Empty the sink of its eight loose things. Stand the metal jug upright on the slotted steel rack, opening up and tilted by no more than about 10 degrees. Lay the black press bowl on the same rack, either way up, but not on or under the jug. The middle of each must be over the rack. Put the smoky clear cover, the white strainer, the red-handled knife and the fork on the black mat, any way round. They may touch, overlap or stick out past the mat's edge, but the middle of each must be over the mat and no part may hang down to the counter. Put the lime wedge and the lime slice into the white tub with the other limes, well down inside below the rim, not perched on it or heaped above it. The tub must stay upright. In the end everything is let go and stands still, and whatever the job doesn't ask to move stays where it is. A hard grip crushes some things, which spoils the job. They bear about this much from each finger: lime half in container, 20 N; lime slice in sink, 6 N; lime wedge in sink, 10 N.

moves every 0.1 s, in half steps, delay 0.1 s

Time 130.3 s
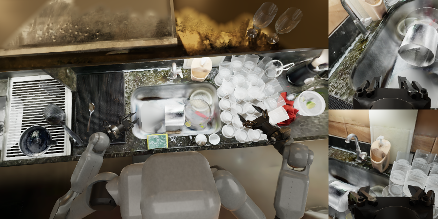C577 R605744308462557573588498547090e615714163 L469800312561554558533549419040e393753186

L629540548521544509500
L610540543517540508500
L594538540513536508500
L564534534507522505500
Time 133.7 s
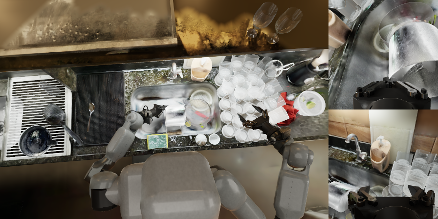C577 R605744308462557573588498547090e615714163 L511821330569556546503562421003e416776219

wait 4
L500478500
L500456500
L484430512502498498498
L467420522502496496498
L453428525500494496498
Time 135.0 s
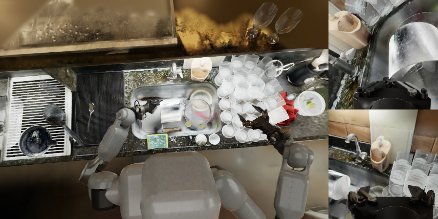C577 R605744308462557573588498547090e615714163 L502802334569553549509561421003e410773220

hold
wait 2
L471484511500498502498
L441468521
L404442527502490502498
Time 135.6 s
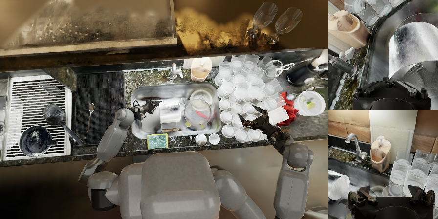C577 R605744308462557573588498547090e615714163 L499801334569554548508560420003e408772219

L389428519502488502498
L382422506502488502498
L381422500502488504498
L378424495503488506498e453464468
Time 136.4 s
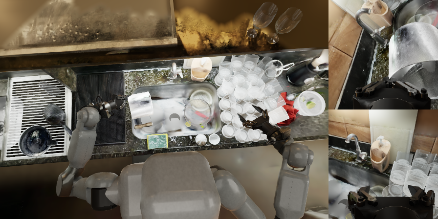C577 R605744308462557573588498547090e615714163 L453773334557559557514562423003e388757211

L370434492503494529498
L370436494504496537498
L368442492503498543498
L366448492502500553498
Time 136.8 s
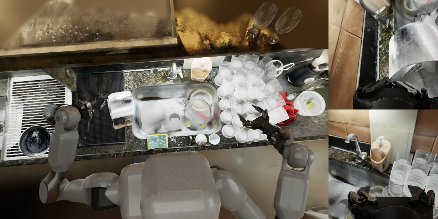C577 R605744308462557573588498547090e615714163 L427761332541569559501565424003e377743209

L362452493501502561498e439374491
L366460496500504564498e445366487
L368468496498504568498
L376478493496504566498
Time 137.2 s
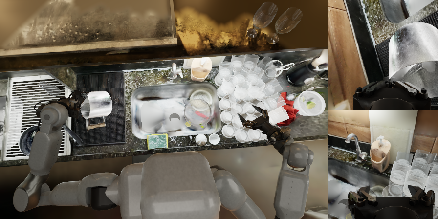C577 R605744308462557573588498547090e615714163 L396751330504581559467557424003e366721207

L380480494498504566498
L378486493498504566498
L378490491496506566499e498480486
L370498490493504562499e502494480
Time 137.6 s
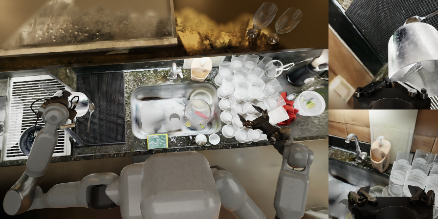C577 R605744308462557573588498547090e615714163 L370748329467575558442533425002e365714205

L364502492493504558499
L358514491493500543499
L359522487490498531499e509520473
L355524486490498519499
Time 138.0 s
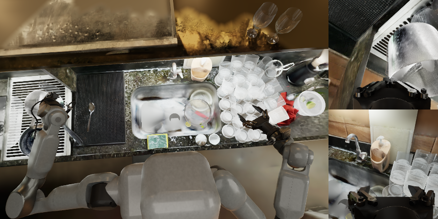C577 R605744308462557573588498547090e615714163 L343749328446563556433507426002e366717201

L353528484489498511499
L353536482488498501499
L355540483487498494499e489460505
L365542484487500490499e484442514
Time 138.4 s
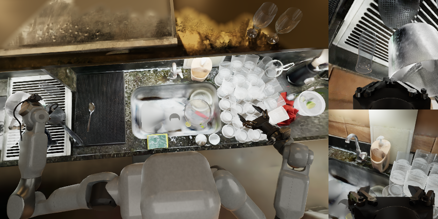C577 R605744308462557573588498547090e615714163 L317757326446567551431500428002e366715200

L379544483487502488499
L407552483489500489499
L431552484491500491499
L463546489495500495499
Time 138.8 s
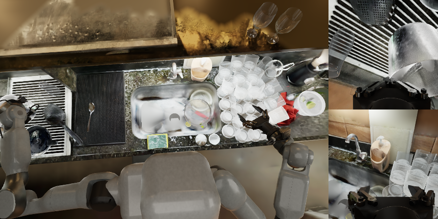C577 R605744308462557573588498547090e615714163 L301766325455575548428501431002e364706203

L477538491
L492522497
L492506497
L492496499
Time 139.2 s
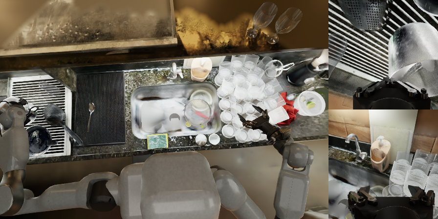C577 R605744308462557573588498547090e615714163 L298772324455576547429501430002e363703205

L494496499
L494496499
L494496499
L496498500
L496498500
hold
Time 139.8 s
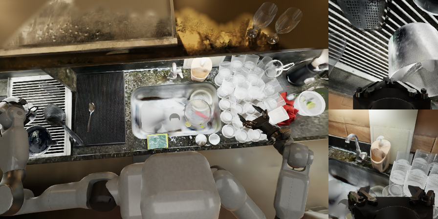C577 R605744308462557573588498547090e615714163 L298771324454575547429500430002e363703205

hold
hold
hold
L500498500500500500540
L502498500500500500540
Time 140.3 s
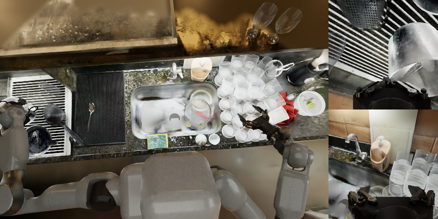C577 R605744308462557573588498547090e615714163 L298771324454575547429500430009e363703205

L502500498500500498536
L504502497498502498516
L509490493505500507505
L514478488512500514500
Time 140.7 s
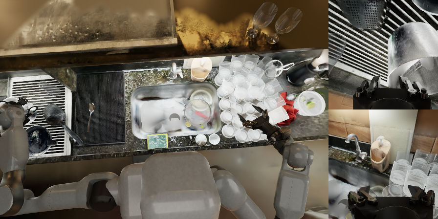C577 R605744308462557573588498547090e615714163 L297770323453575547429500430044e364705203

L537456476526502521500
L550426468535502528500e553596394
L598444474535500496500e551564409
L635466486528502465500
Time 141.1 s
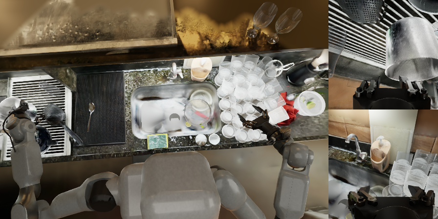C577 R605744308462557573588498547090e615714163 L304761317444559559429504429045e371722188

L645486501525504461500
L646506510523504462500e529524463
L649518516518506464500e520508468
L648524512514508467500
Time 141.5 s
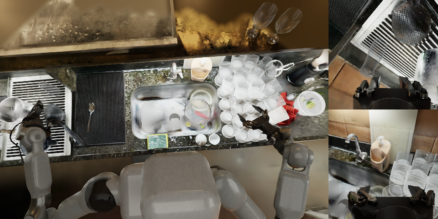C577 R605744308462557573588498547090e615714163 L336760318464560571435538434045e379731179

L650530510510508469500
L650532510508510469500
L652528512504514468500
L650530510500514466500
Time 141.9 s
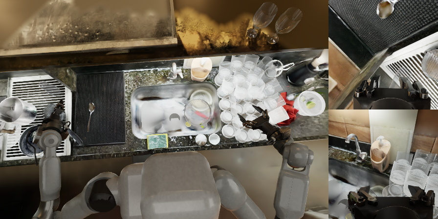C577 R605744308462557573588498547090e615714163 L365767320483562576442556441045e382734176

L648528508494516467500
L647532502488520466500
L647530502482522468500e463470540
L645530497476522467500e451458555
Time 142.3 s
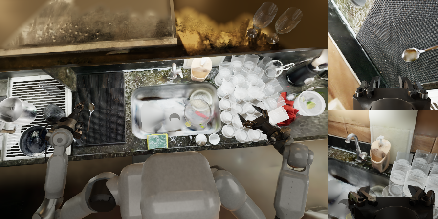C577 R605744308462557573588498547090e615714163 L395773321508569572451566443045e379732181

L644530493470524466500
L640532491466524466500
L628534489466520468500
L612530491473518475500
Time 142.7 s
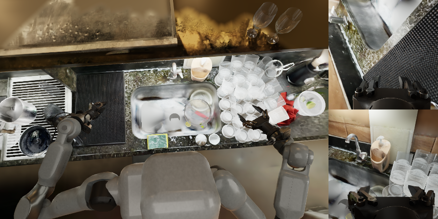C577 R605744308462557573588498547090e615714163 L426778319538577552459564435045e369721196

L563526492480510485500
L554530486477506489500e505550543
L550520490485504490500e518598520
L589514497484510480500
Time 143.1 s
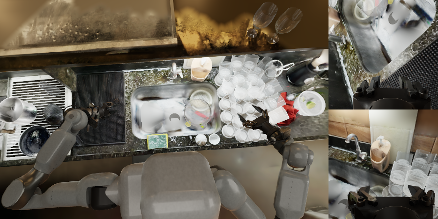C577 R605744308462557573588498547090e615714163 L439783317549578538461559429045e366718210

L612526489476512479500
L642534489475514477500
L643536487478514483500
L641538487481512488500
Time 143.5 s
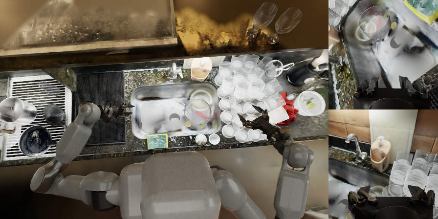C577 R605744308462557573588498547090e615714163 L461789315561576522462552424045e375740220

L639542485487512492500
L639544483488514497500
L639546481492514501500
L639546483494514503500
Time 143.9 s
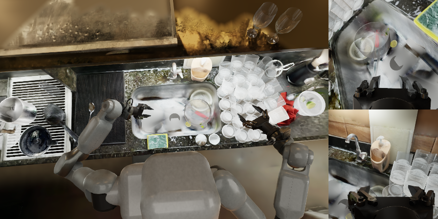C577 R605744308462557573588498547090e615714163 L492798312565576509457546423045e392757235

L638548478495516505500
L635552480499516508500
L631556480501518510500
L629558479501518510500e588516569
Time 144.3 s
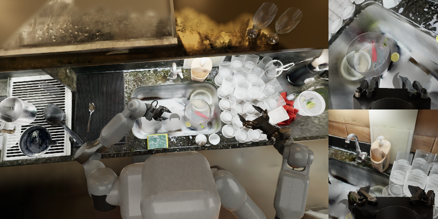C577 R605744308462557573588498547090e615714163 L519809309561579502446543428045e409766248

L609558483501516510500e577506564
L588560486503514512500
L557556493501510508500
L539548493500506504500
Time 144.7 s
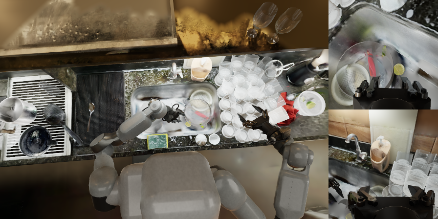C577 R605744308462557573588498547090e615714163 L538819306556583498437541434045e423768257

L512530499e508494515
L507510495e499492512
hold
L496504500
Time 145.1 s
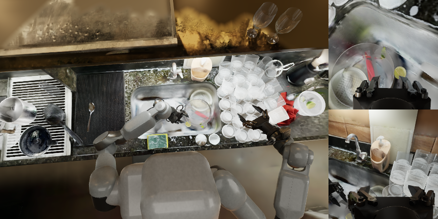C577 R605744308462557573588498547090e615714163 L540822306555583498436540434045e426767259

hold
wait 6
L513526495500502502500
L523552493497502506500
L530564487495500505500
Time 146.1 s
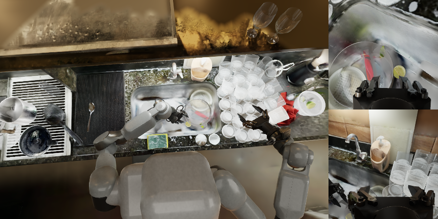C577 R605744308462557573588498547090e615714163 L542827306554584497435539435045e428768260

L530562487496500503500
L521548490
L517530494e514496514
L508514497e505492513
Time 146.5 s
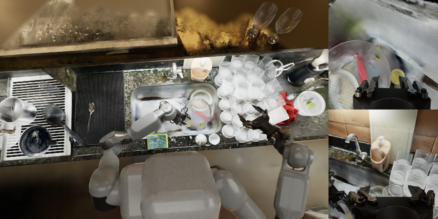C577 R605744308462557573588498547090e615714163 L546837304553585495435537434045e433769260

L502504500
hold
hold
L502498500500500500460
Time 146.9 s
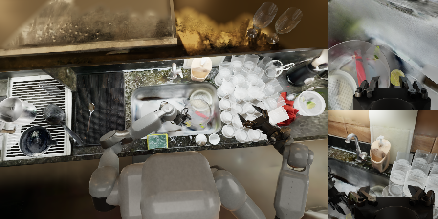C577 R605744308462557573588498547090e615714163 L546837305552585495434536434045e433768261

L502498500500500500460
L502500498500500500466
L500500498500500500486
L500500498500500500495
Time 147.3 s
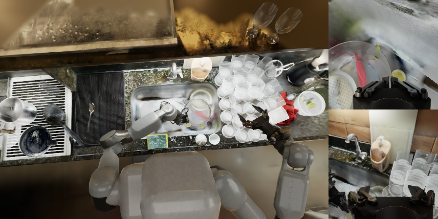C577 R605744308462557573588498547090e615714163 L547837305552585495434536434006e433768261

L500500500500500500495
L500500500500500500495
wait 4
L500478498
L500458498
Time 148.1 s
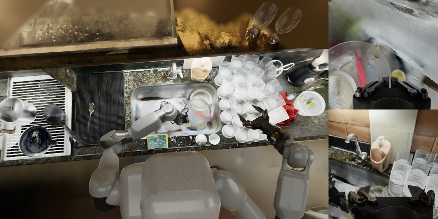C577 R605744308462557573588498547090e615714163 L546837304552585495434536434006e432768262

L489432509
L474420519502496498495
L461428523504492497495
L457440519502492496495e447476508
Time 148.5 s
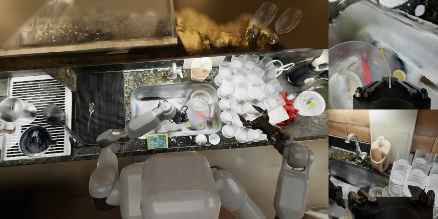C577 R605744308462557573588498547090e615714163 L542824306553585497436537432006e428766263

L471468511e465480510
L491486509
hold
hold
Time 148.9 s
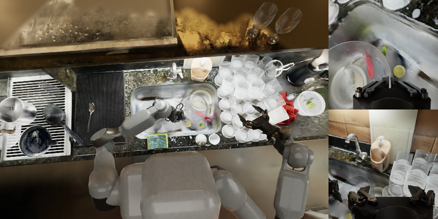C577 R605744308462557573588498547090e615714163 L538820307553585498438537431006e422764263

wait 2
L471482509502498500495
L440468515502496500495
L404450529502488498495
L390438529505484495495
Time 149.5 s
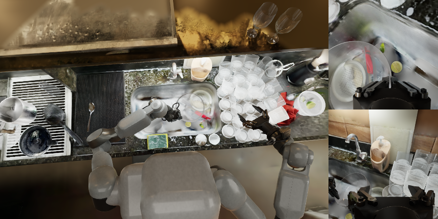C577 R605744308462557573588498547090e615714163 L528815309554584500440537429006e414761260

L380434528507480495495
L381436522505480495495
L381436522502478496495
L376438525502476498495
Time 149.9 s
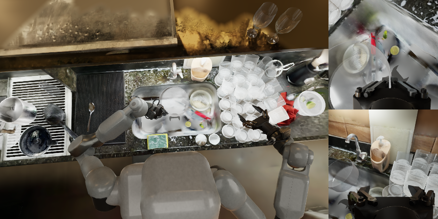C577 R605744308462557573588498547090e615714163 L507804313556583508451541423006e398755252

L374442525498474500495
L372446527496470502495
L369452531492464503495
L369456533487462505495
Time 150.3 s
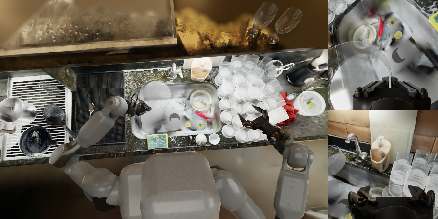C577 R605744308462557573588498547090e615714163 L478791319552583518470537412006e382745241

L367460534488460503495
L362462538488458501495
L359468537486454498495
L360470538486454496495e464446463
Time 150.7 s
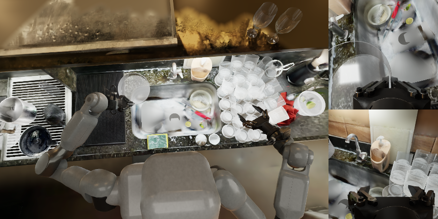C577 R605744308462557573588498547090e615714163 L452784325546585524498528404006e374735233

L361474536485454494495e468448464
L357474537485452492495
L369482537487452490495
L380494530487454490495
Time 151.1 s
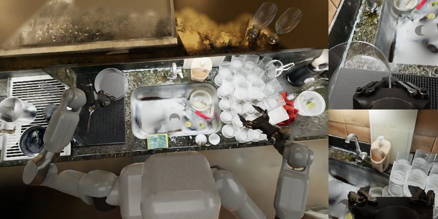C577 R605744308462557573588498547090e615714163 L426779332543585529530517406006e369728227

L411518519487462490495
L432534516489468493495
L465540506493482495495
L486534502496492498495
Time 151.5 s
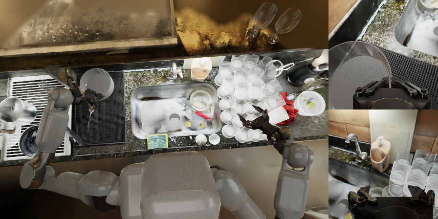C577 R605744308462557573588498547090e615714163 L413784335541586532550508414006e368726225

L498518502e498494498
L498506502e496490498
L494500501
L494500501
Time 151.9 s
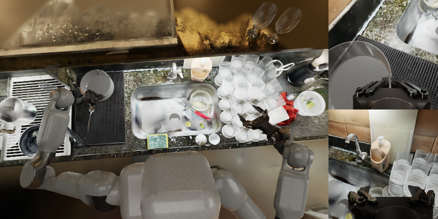C577 R605744308462557573588498547090e615714163 L414786335542585531551507414006e368726225

L494500499
L494500499
L496500500
hold
hold
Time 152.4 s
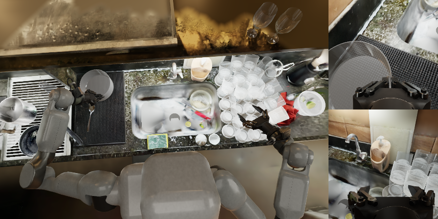C577 R605744308462557573588498547090e615713164 L413786335541585532551507414006e368726225

R485520504497492490460 L498500500500498500540
R471540511496484481460 L498498500500498500540
R442566517493472471465e546438534 L500498498500500500533
R429584520490466463485e560424554 L500498498500500500513
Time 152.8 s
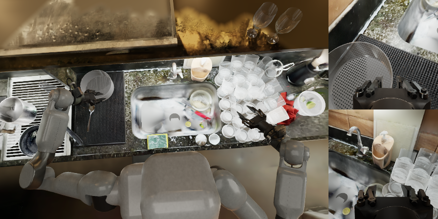C577 R601751311464562569583487555050e620709168 L413786335541585532552507415043e368725224

R413604516485458456495 L491476491
R407606521487454456500 L480454483
R403606521491450457500 L459422475500502500500
R403606517491450457500 L450402468
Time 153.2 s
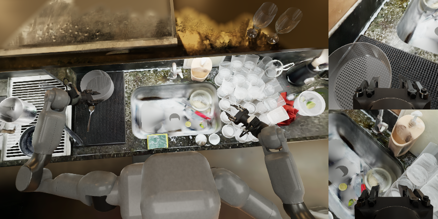C577 R589769315469576556561471574046e631699182 L410780332542585531551506414045e367722223

R408606513495448459500e558466654 L424438515500502498500e493474511
R410604511501446460500e543476660 L411490556498502498500e511518562
R429622506503452462500 L401520532492490499500
R443632505502456464500 L396508497492480503500
